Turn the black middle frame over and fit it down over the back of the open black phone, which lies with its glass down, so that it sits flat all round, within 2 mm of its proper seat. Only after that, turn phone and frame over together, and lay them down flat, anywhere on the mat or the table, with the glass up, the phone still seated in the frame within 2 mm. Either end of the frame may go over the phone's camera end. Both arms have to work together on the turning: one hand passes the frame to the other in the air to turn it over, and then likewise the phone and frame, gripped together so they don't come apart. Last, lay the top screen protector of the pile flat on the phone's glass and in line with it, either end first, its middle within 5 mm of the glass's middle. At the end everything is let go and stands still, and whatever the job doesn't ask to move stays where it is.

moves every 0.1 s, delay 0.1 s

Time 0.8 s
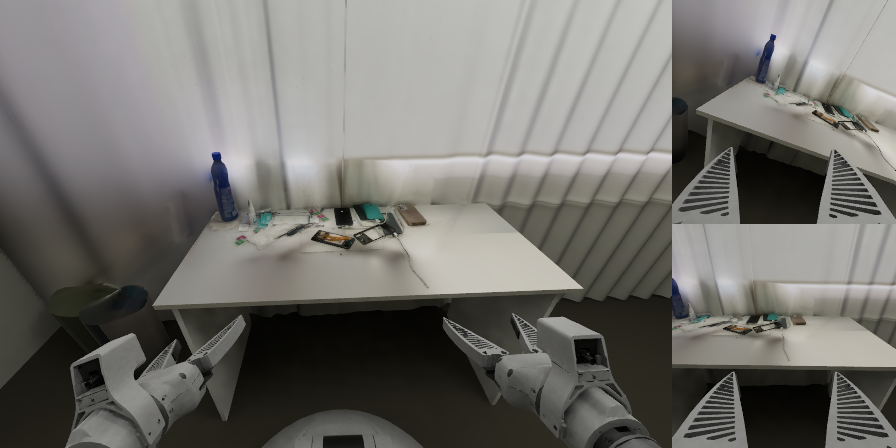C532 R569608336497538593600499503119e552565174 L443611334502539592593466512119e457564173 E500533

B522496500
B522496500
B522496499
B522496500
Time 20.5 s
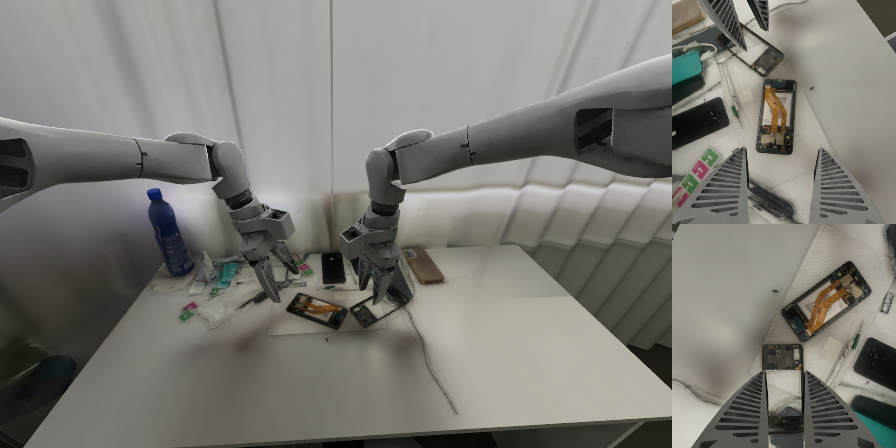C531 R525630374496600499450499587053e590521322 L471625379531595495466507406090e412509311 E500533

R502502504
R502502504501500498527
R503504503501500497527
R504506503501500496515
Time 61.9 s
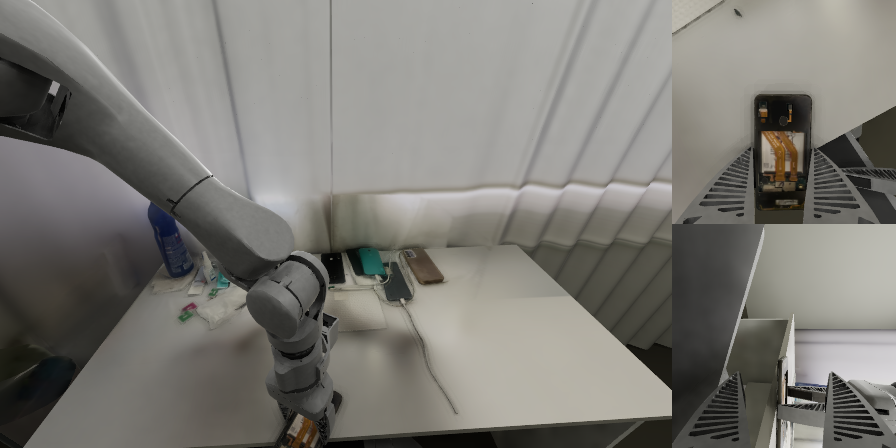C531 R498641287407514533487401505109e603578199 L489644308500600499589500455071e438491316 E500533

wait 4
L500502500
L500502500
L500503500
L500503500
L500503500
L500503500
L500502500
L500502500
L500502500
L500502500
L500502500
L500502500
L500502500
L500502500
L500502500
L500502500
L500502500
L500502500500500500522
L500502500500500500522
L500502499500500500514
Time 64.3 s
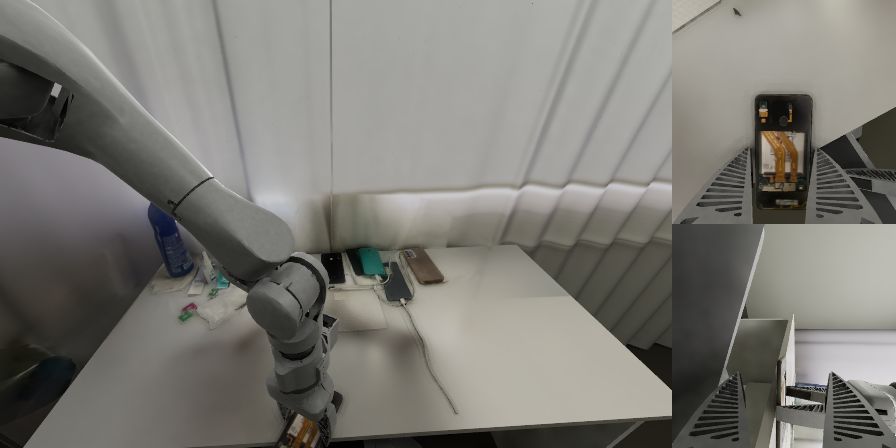C531 R498641287407514533487401505109e603578199 L489645308500600499589500455084e438491316 E500533

hold
hold
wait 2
L500491500
L500481500
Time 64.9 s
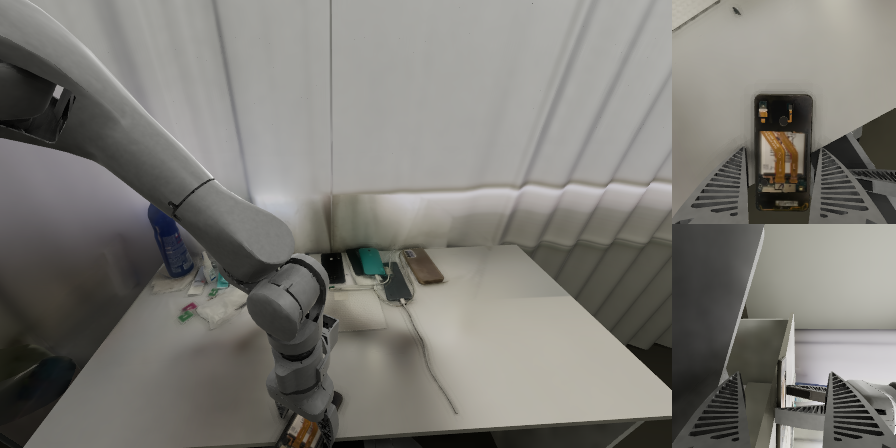C531 R498641287407514533487401505109e603578199 L489645308500600499589500455091e438490316 E500533

L498469505500504500500
L494463510500508500500
L491462517500511500500
L489464522501514500500
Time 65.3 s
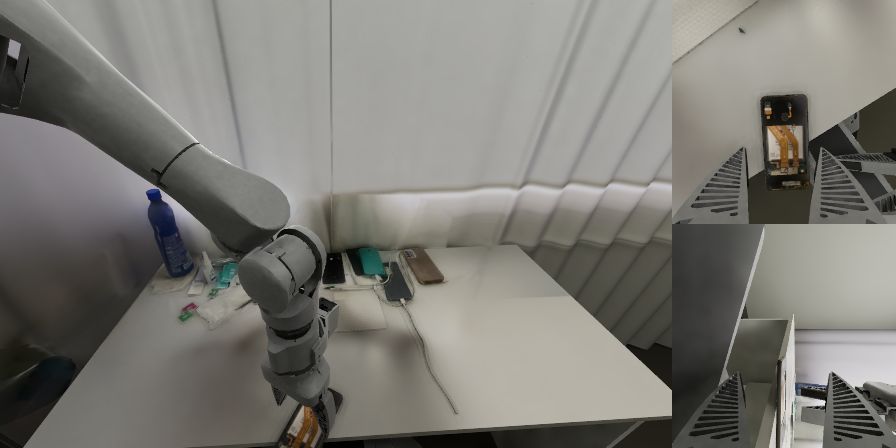C531 R498641287407514533487401505109e603578199 L488634309500600498585499448091e435483311 E500533

L493478517501509499500
L498491507
L500498502
hold
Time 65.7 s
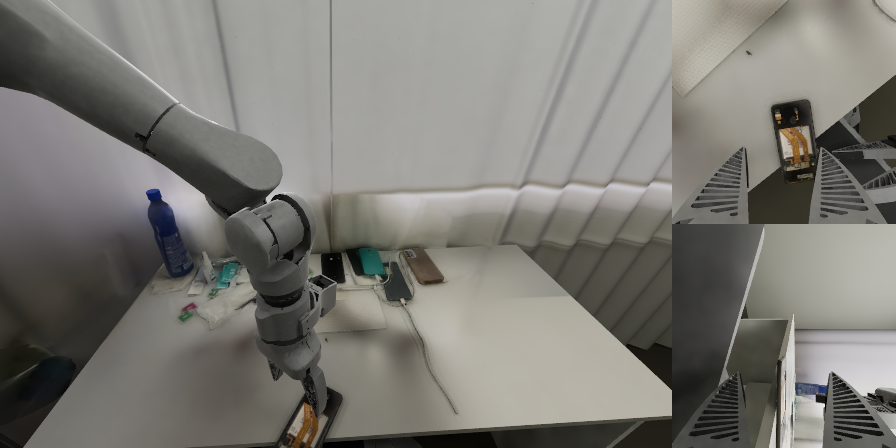C531 R498641287407514533487401505109e602578200 L486627314501600499580499440091e431477307 E500533

hold
R491501505 L492496506502501499500
R482503510 L485494512504502497500
R475504514 L479491516505504495500
R472504515 L475489518506504493500
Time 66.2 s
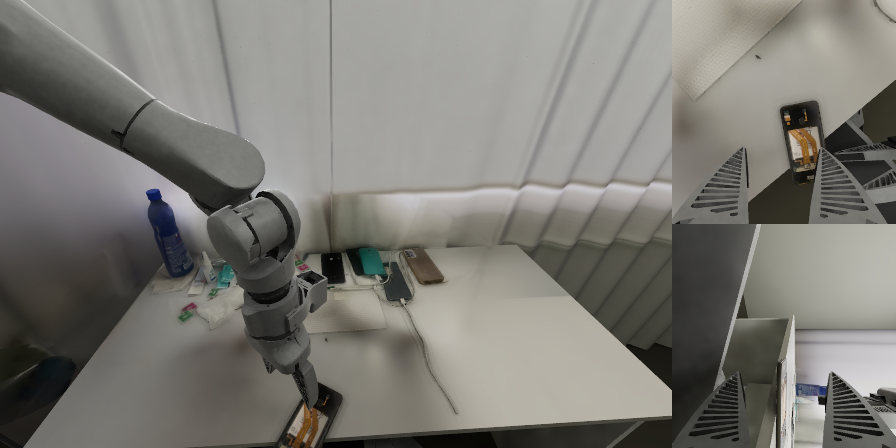C531 R493642289407514533487401505109e600581201 L481626318503600503578499437091e425477304 E500533

R476503513 L479489515505503494500
R477503512 L480488516505503494500
R474504510 L476488519506504493500
R477503509 L479489516506503494500e453518466
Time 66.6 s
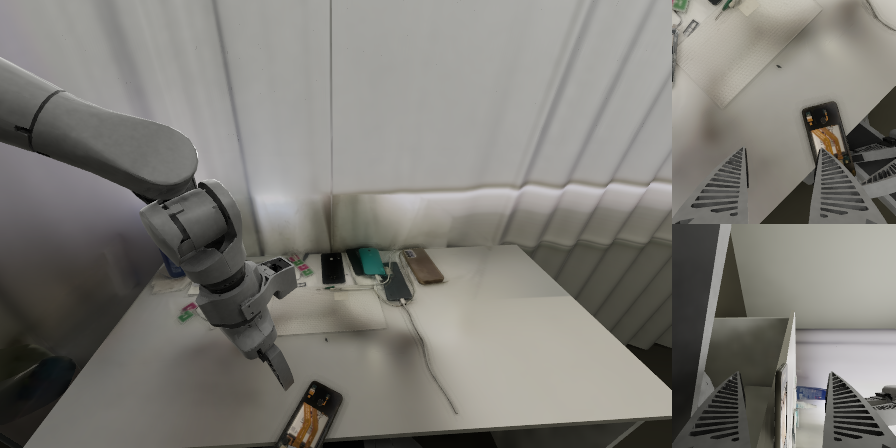C531 R483643293407514533487401505109e594587203 L471622325511599511574499432091e409478293 E500533

R482502509 L480488517506503494500e455524462
R485503508 L479489516505503493500
R487503507 L481490515505502493500
R493502504 L490492511503501496500
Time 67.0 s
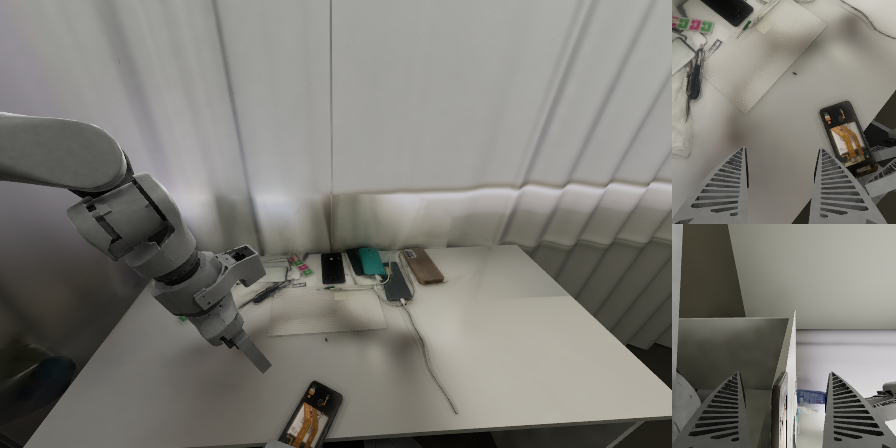C531 R476644296407513533488401505109e589590206 L461619331519597518569499428091e392487279 E500533

R495501503 L493493508502501497500e488510482
R495502502 L489494510503501497500
R495502503 L489494509503501497500
R497502502 L493494508503501497500
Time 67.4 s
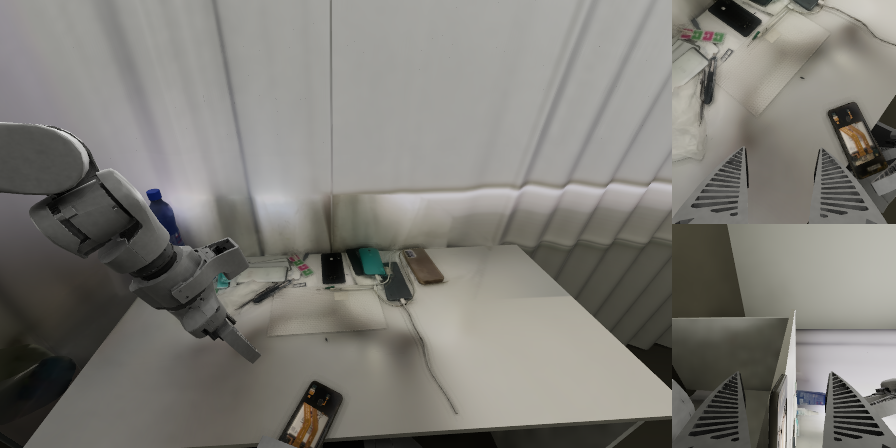C531 R473644297407513533488401505109e587591206 L457617334524595521567499426091e386493270 E500533

R497502502 L494496506502500498500
R498502501 L496497505501500498500e497504490
R498502501 L496497504e498501492
R498502500 L497494509503501498500
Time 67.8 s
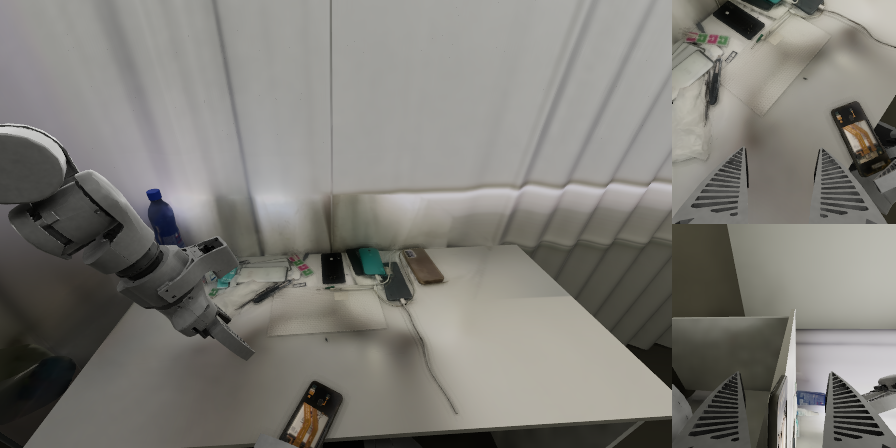C531 R472645297407513533488401505109e586592207 L454616336526594522567499426091e383498264 E500533

R498502501 L496496506
R498502501 L499497502e498504493
R499502501 L498497503e499501495
L498496505
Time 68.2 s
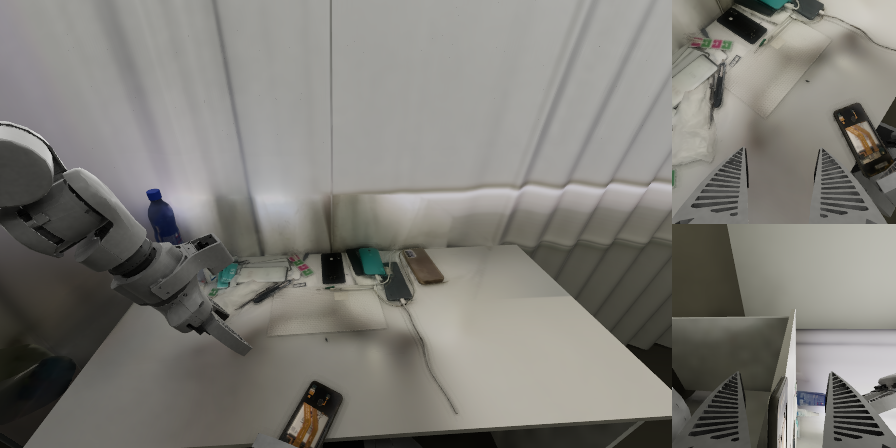C531 R472645297407513533488401505109e586592207 L453615337528593524566499425091e382501261 E500533

hold
R500502500500500499460
R500501500500500499460
R499499500500500500460
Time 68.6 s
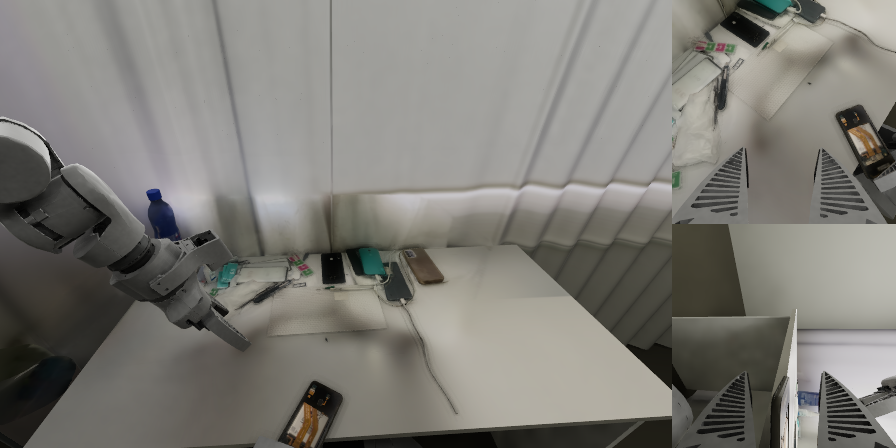C531 R472645298407514533487401505078e586592207 L453614338528593524566500425091e382502261 E500533

R500499500500500500460
R500500499500500500460
R500500499500500500467
R500500499500500500483
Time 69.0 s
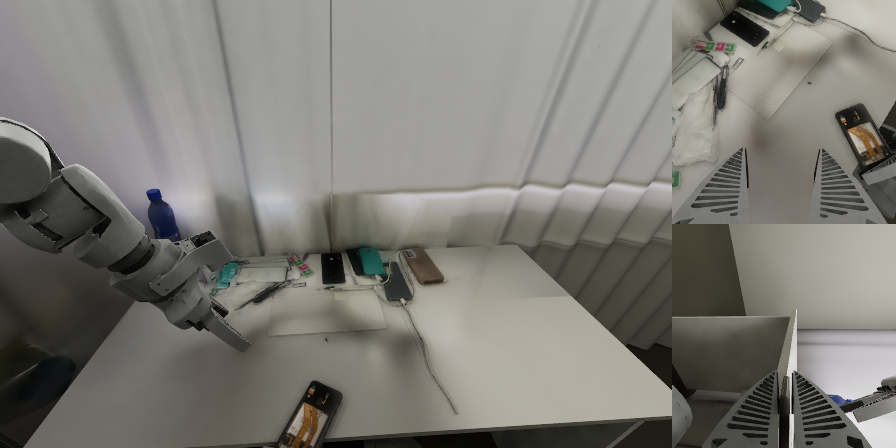C531 R471645298407514533487401505014e586592207 L452614338528593524566500425091e382502261 E500533

R500500500500500500490
R500500500500500500490
R500500500500500500490
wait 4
R501491501
R502483502
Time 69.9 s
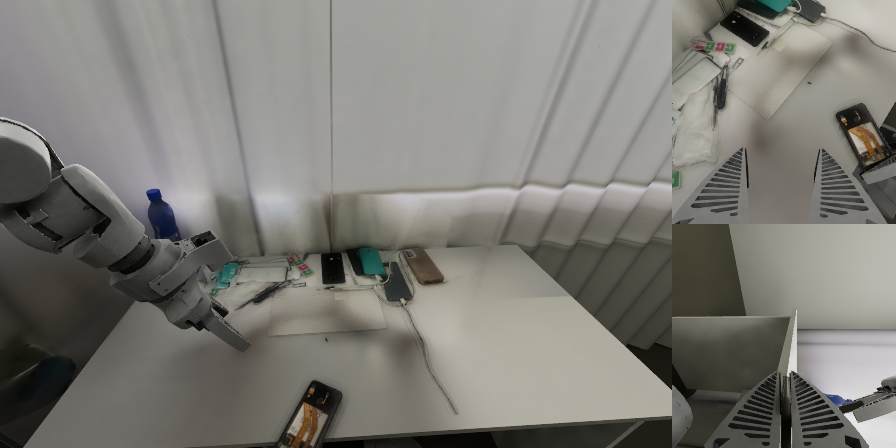C531 R471645298407514533487401505011e586592207 L452614338528593524566500425091e382502261 E500533

R505473504
R507467504
R505474502
R508478504495500504490
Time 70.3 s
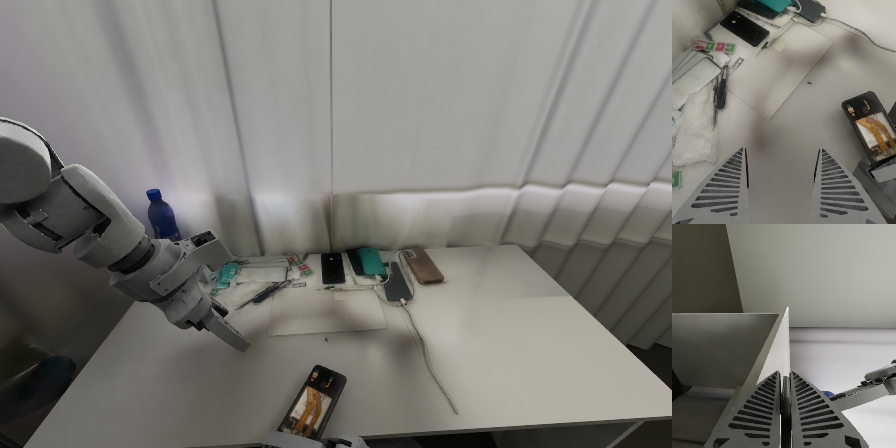C531 R473634300407514534487401504011e589590206 L452614338528593524566500425091e382502261 E500533

R514477510490501508490
R518477514486502510490
R521481516485503511490
R522483517485503511490
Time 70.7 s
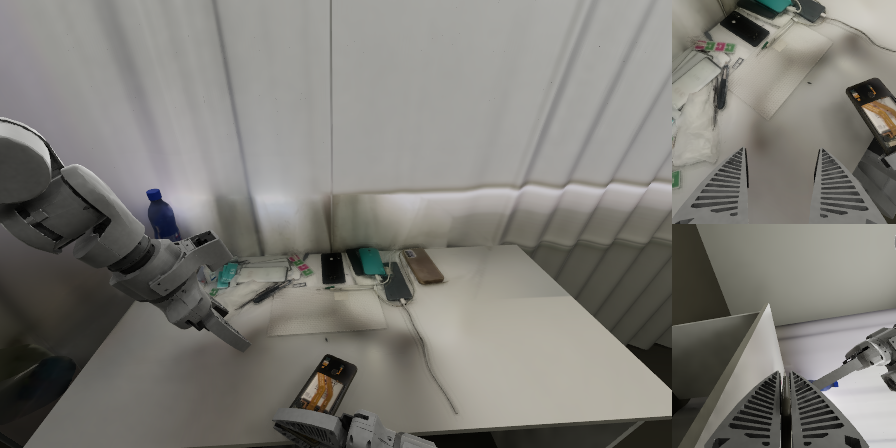C531 R479624305407508535499402520011e591590207 L452614338528593524566500425091e382502261 E500533

R523483517484502511490
R523482518485502511490
R523483518485503511490
R523483518485503511490
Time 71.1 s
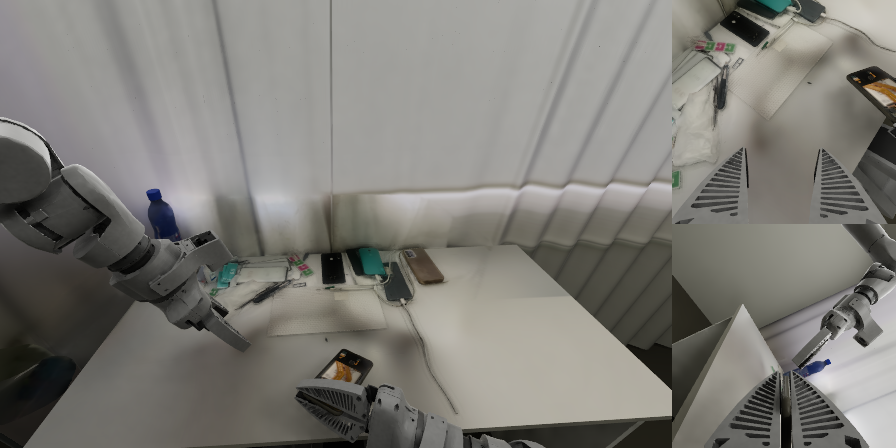C531 R488616312408501538516411542011e595590210 L452614338528593524566500425091e382502261 E500533

R524483518485503511490 Le501494498
R524484520485503511490 Le501493498
R524486521485503510490 L500497504
R523488521484503510490 L507497499501500498500
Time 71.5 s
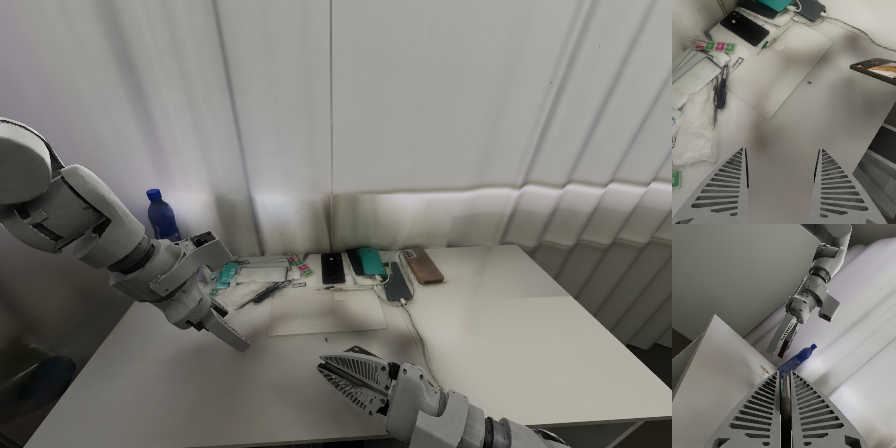C531 R497609320410495543532426559011e600588212 L452614338528593524566500425091e382501261 E500533

R522489521484503511490 L513495496502500497500
R518492518485503511490 L521490493502499497500e499501493
R515494516485503511490 L528482496504499496500
R512496514484503511490 L529487490503499495500
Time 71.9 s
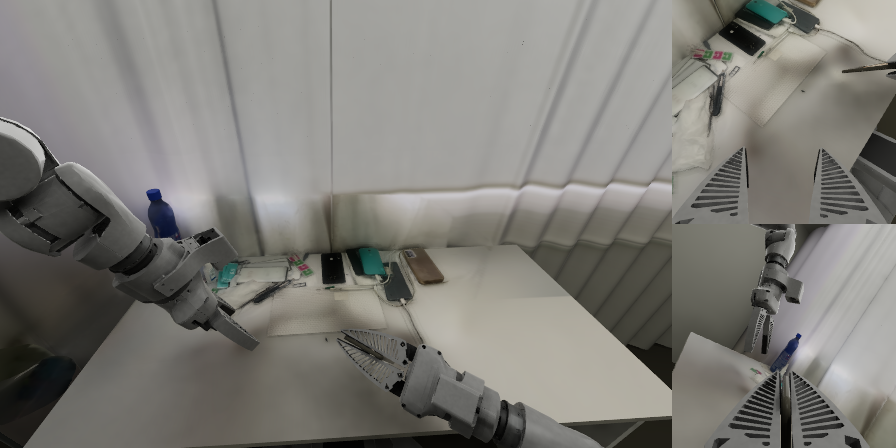C531 R505604328413491549546448572011e605586214 L459612336531591526567498426091e381502259 E500533

R511497513484503511490 L530483493504499495500
R510497512484502511490 L530478499506498495500
R510497511485502512490 L529483493504499496500
R509498511485503512490 L529485491504499495500
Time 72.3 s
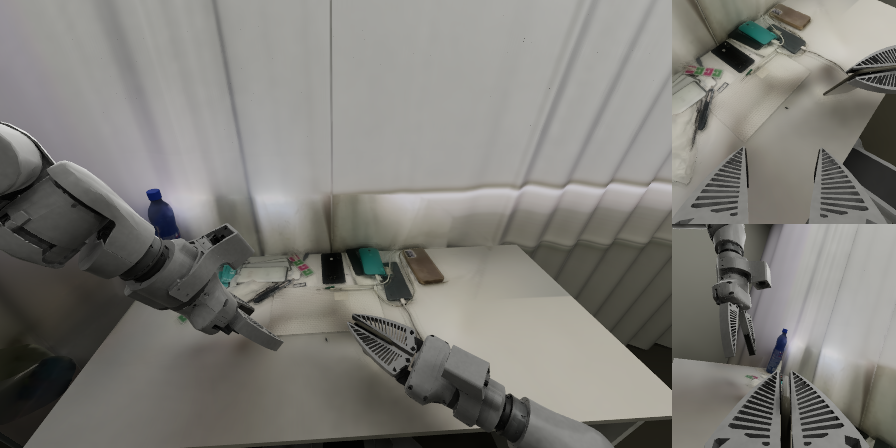C531 R510602334417489555556474579011e608584214 L471606332537588531568497427091e381501258 E500533

R509498512484503512490 L529485491503498495500
R509498512484503511490 L529485490503498495500
R509499512484503511490 L530485491503499495500
R510499513484503512490 L530486491503499495500
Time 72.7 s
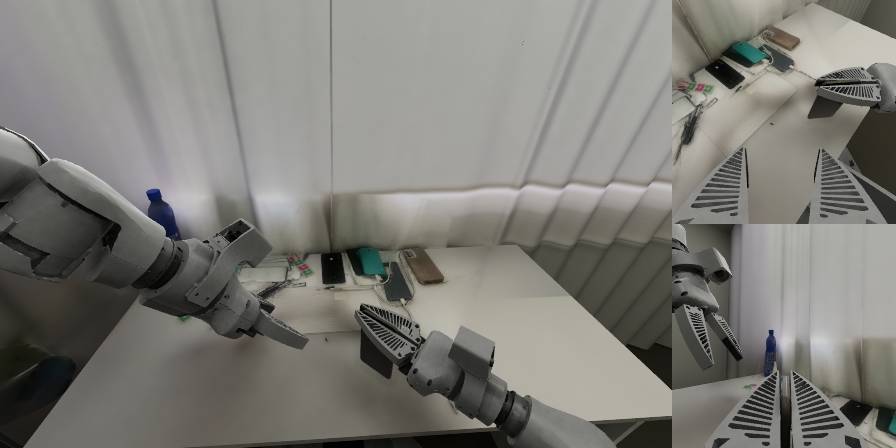C531 R514601340422489562562502578011e610582214 L483599329542584535569496428091e382500258 E500533

R510499514485503512490 L528490487502498496500
R509498514485503511490 L529490488502498495500
R509498514485503511490 L529492489502498495500e507486515
R510499514484503512490e500499498 L531497492502498495500
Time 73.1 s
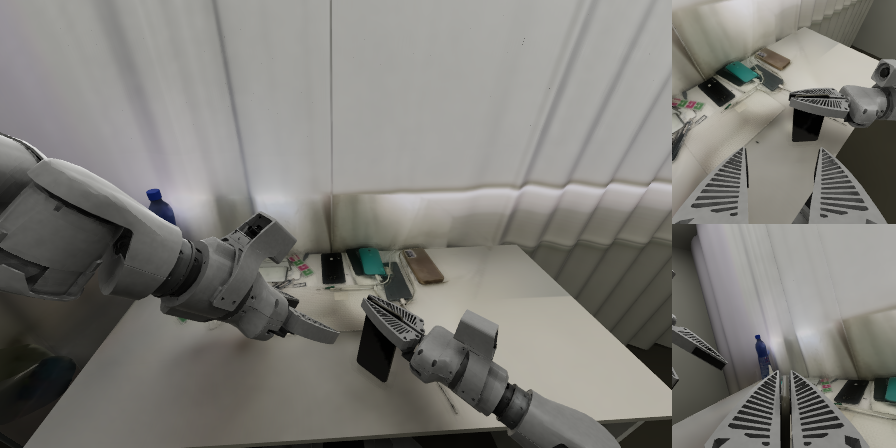C531 R518601346427492568563530572011e611580213 L495592327547578541570495429091e384495262 E500533

R511499514484503512490e499499498 L532504492501498495500
R509498512486503511490 L527514496500499497500
R507499511488503509490 L521518499500499498500
R506499509490502507490 L515518499
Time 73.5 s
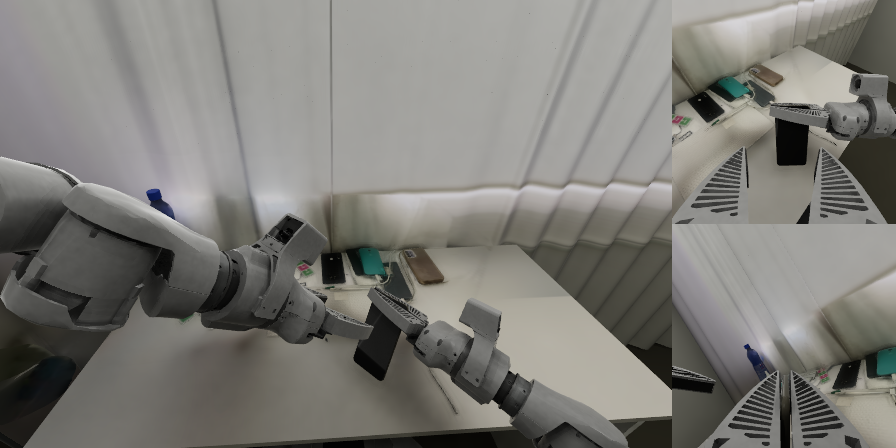C531 R522601351431496572559554560011e612580213 L508591328552573545571493430091e390488274 E500533

R504498505495501504490 L507513497
R503499505496501503490 L504512500499499500500e507505516
R504499506495501504490 L504510505e506507515
R505498506496501504490 L504511503499498499500
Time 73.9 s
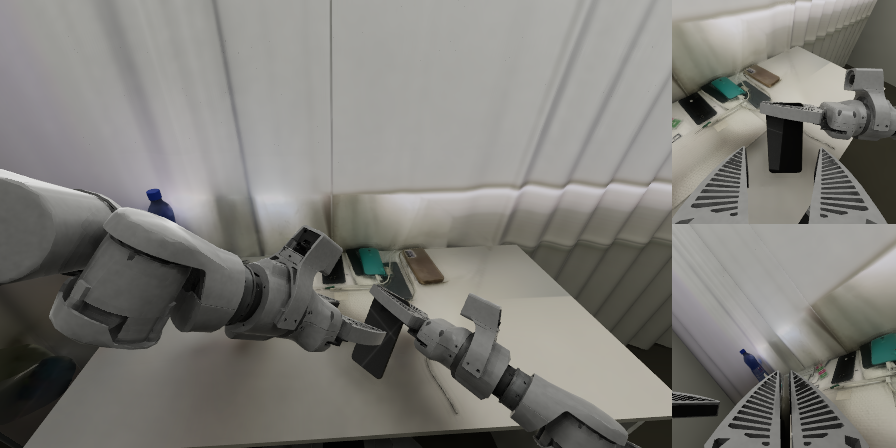C531 R523601353432498574557563554011e612579213 L513595328553572545571492430091e395487284 E500533

R504498505497501503490 L503509503
R504497505497501502490 L502507503
R503497505498501502490 L500507503500499500500
R502498503498501502490 L500507503
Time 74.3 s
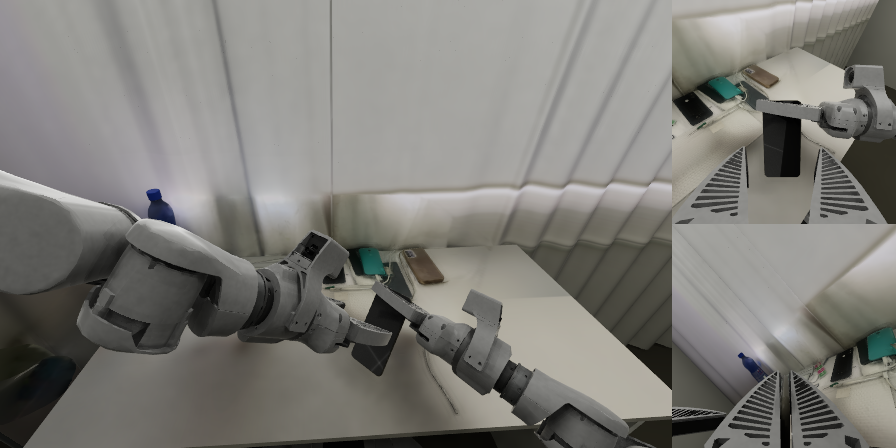C531 R524600355433500574555567550011e613579214 L515597329554571546571491430091e397489289 E500533

R503499504497501502490 L500506503e508497509
R503498504498501502490 L500506503501499500500
R503499503 L499506503
R502499502 L497505501
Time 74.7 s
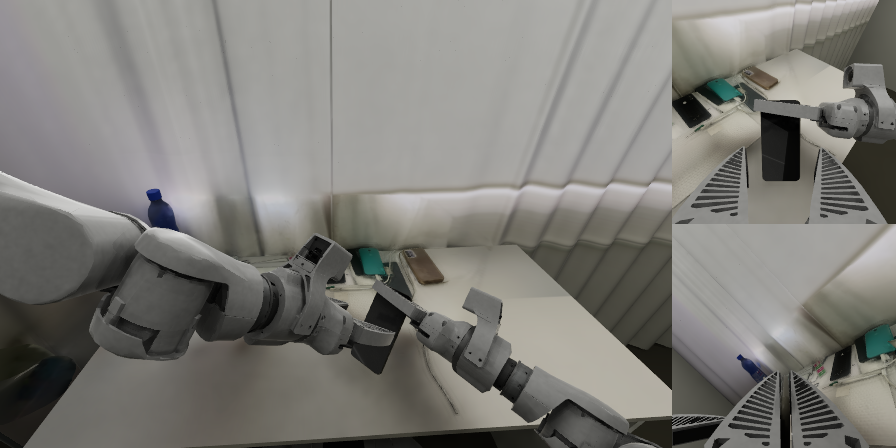C531 R524600356434500575554570547011e613579214 L517598329554570546571491430091e399490292 E500533

R502499502 L497503502
R502499502 L496502502
R502499502 L496502502
R501499502 L496502502
R501498501 L496502502
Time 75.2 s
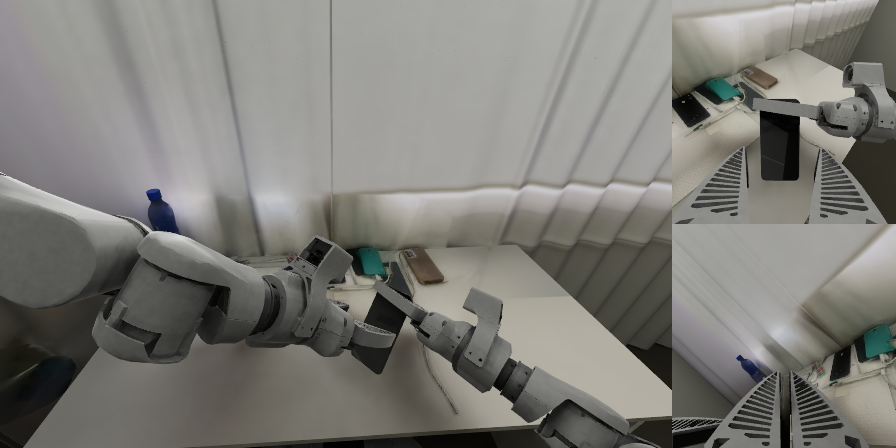C531 R525600356434500575554570547011e613579214 L517599329554570546571491431091e399490293 E500533

L497502502
L498501501
hold
hold
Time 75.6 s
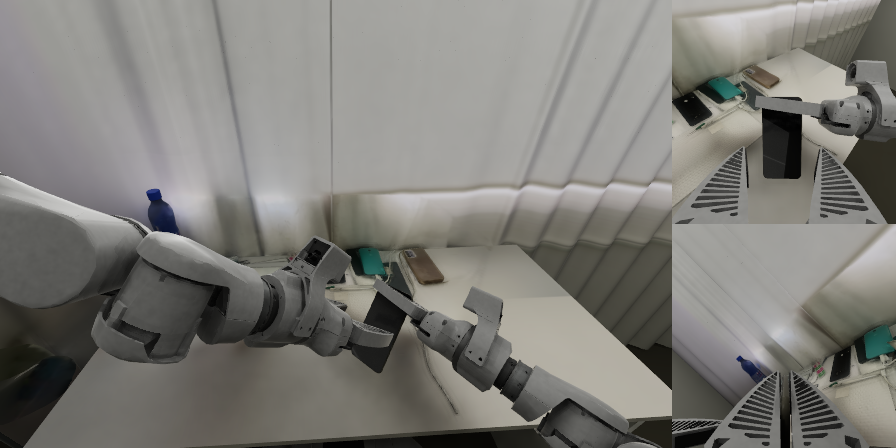C531 R525600356434500575554570547011e613579214 L516599330554570547572491431091e400490293 E500533

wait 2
L504506504
L508511507500500499500
L512518510501500498500
L514520510
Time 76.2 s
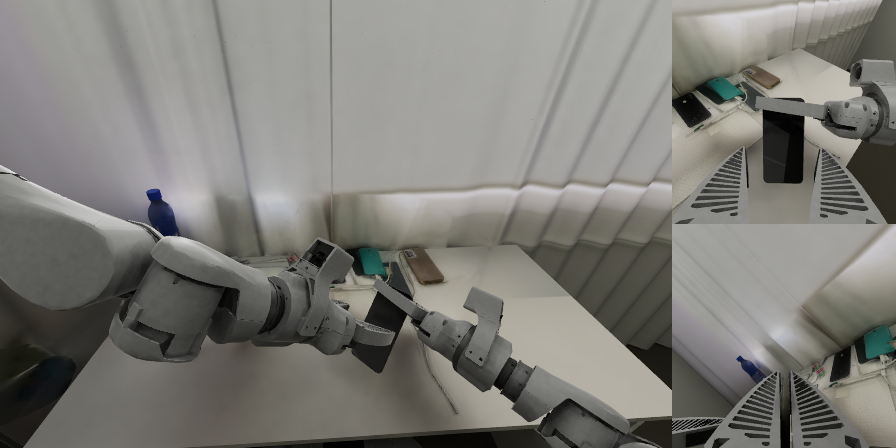C531 R525600356434500575554570547011e613579214 L518601332554569547572491431091e402491297 E500533

L513519507500500498500
L508513504
L506510503
L507508505
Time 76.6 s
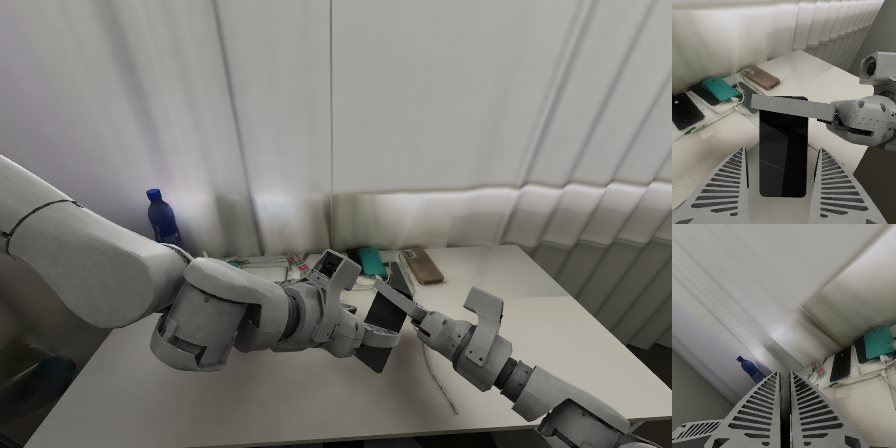C531 R525600356434500575554570547011e613579214 L522607335555568548572490431091e407497304 E500533

L507508505
L505507503
L504505502
L504504502
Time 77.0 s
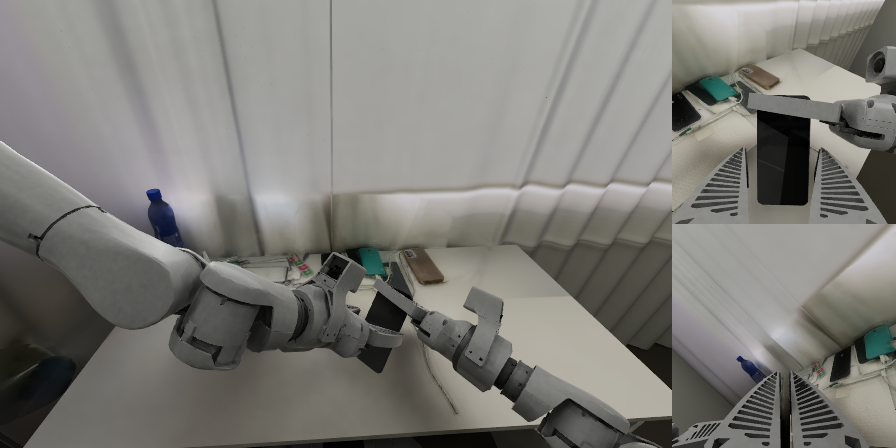C531 R525600356434500575554570547011e613579214 L524610337555568548572490431091e410499307 E500533

L504504503
L504504503
L504504502
L504504501
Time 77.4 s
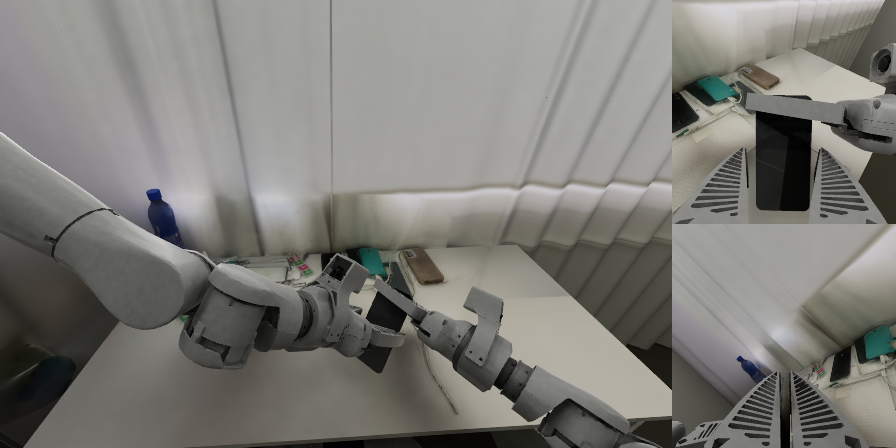C531 R525600356434500575554570547011e613579214 L525611338555568548572490431091e411500308 E500533

L502502501
hold
L501500500500501500491
L501500500500501500491
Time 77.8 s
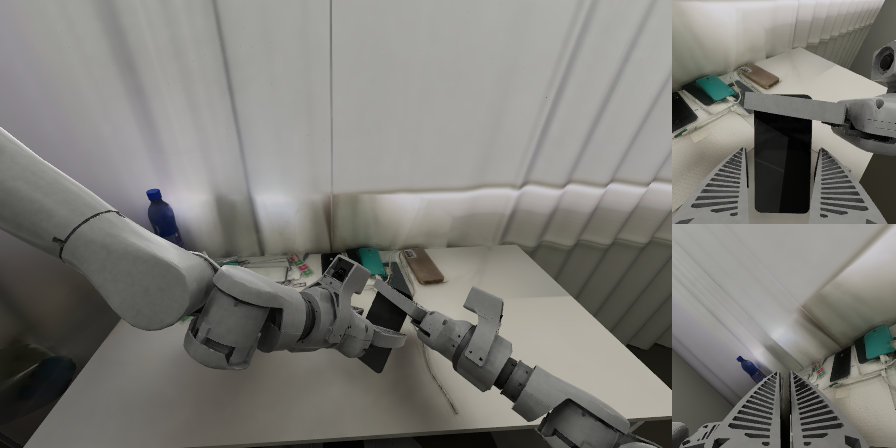C531 R525600356434500575554570547011e613579214 L525612339555568548572490431089e412500309 E500533

L501500500500500500483
L501500500500500500483
L500500500500500500483
L500500500500500500483
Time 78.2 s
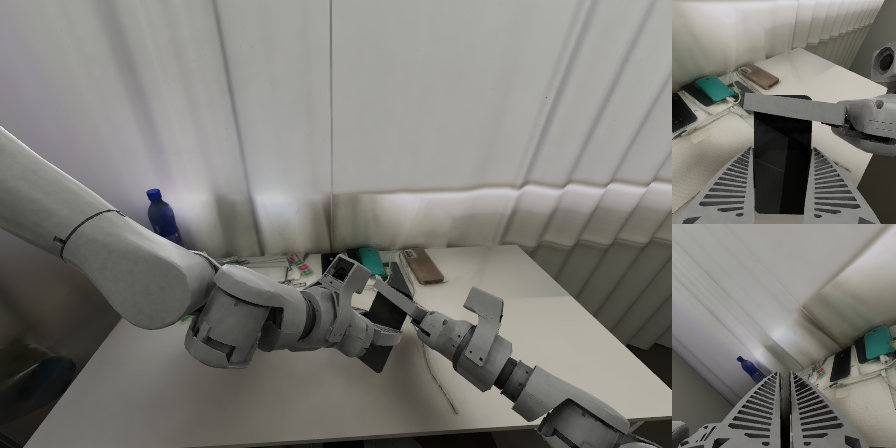C531 R525600356434500575554570547011e613579214 L526612339555568548572490431072e412500309 E500533

L500500500500500500491
L500500500500500500491
L500500500500500500491
hold
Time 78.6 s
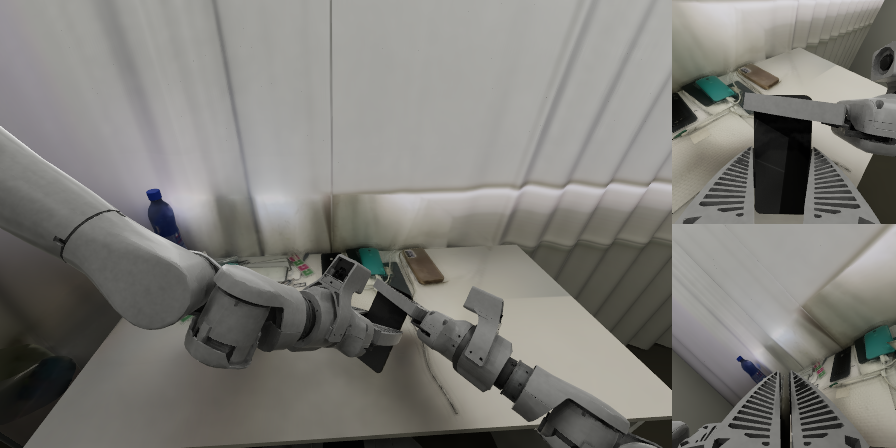C531 R525600356434500575554570547011e613579214 L526612339555568548572490431072e412500309 E500533

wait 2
R500500501499500500526
R500501501499500500526
R500501500500500500522
R500503500
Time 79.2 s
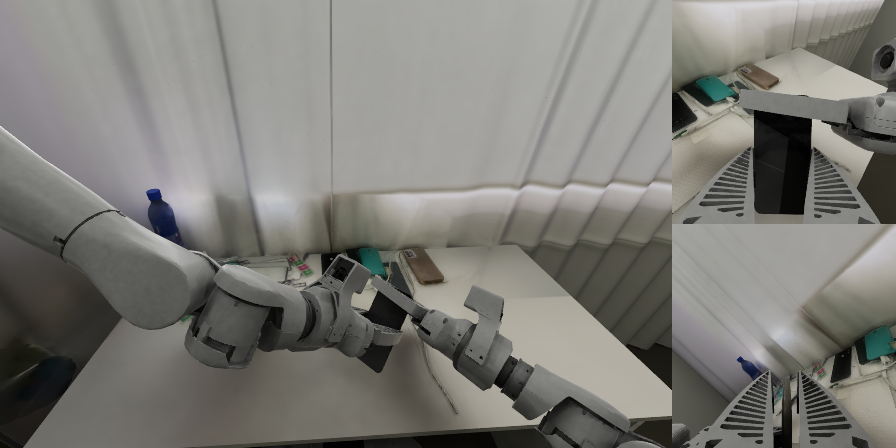C531 R525599356434500575553570547033e613579214 L526612339555568548572490431072e412500309 E500533

R499502500
hold
hold
R503501496
R507501492
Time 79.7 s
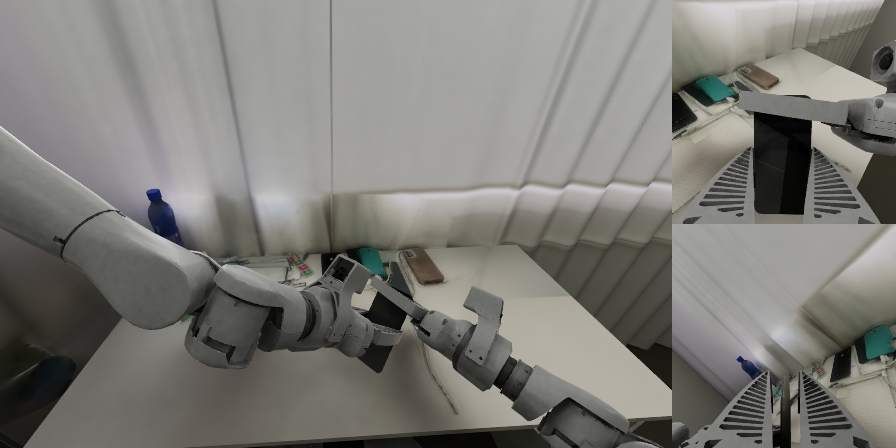C531 R525600356434500575553570547035e613578214 L526612339555568548572490431072e412500309 E500533

R512500486
R514500481
R515502479
R516502478
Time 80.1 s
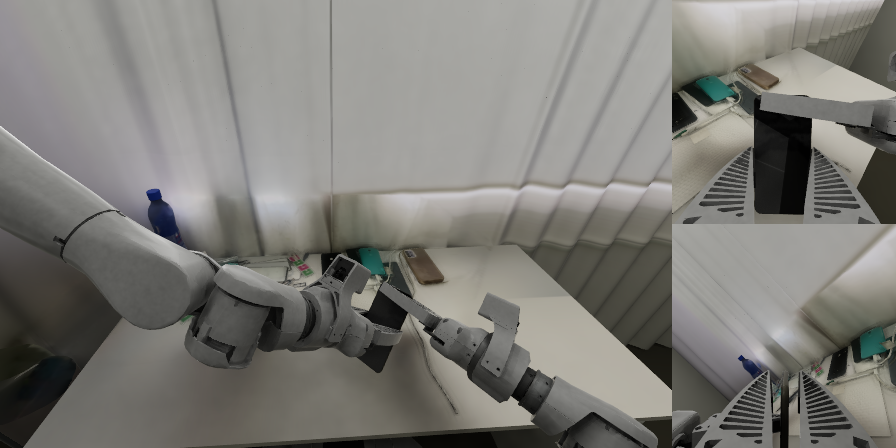C531 R530600351434500575554570547035e615574209 L526612339555568548572490431072e412500309 E500533

R516502478 L497503504499503502490
R516502478 L494505509499506505490
R516502479 L489507520498509510490e509470493
R516502479 L487508525498512513490
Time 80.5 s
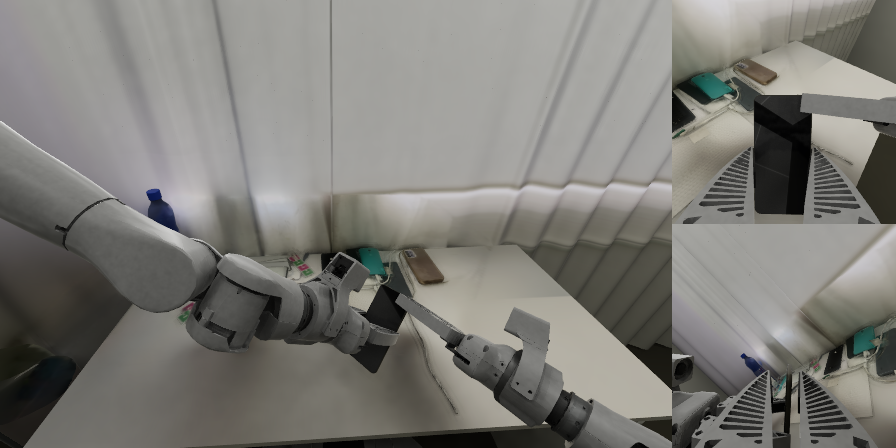C531 R536600343434500575554570548035e616567203 L524614340555572543568492427071e413496308 E500533

R518502480 L486507530498513514490
R520502481 L485509528498513514490
R517503485499501498500 L485509528498513514490
R515503489500501495500e495489486 L485510527497513514490
